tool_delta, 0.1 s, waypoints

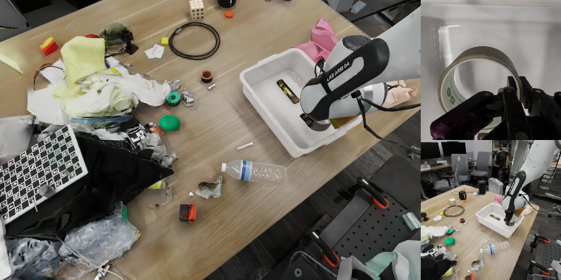R 337 782 458, 1 100 -1, -86 0 -51, 6. Camera 826, 0 89 45, 100 0 0

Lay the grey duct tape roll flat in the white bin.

R496496507501499501495
